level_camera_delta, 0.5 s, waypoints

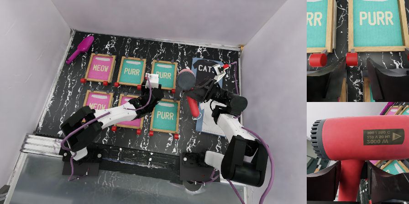R 149 598 239, -92 -8 39, 15 84 52, 54. L 0 800 325, 12 51 85, 99 -1 -13, 47. Camera 856, 1 95 30, 100 -1 0

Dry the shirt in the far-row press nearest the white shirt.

R501498502501502501481 L495499506500498501501
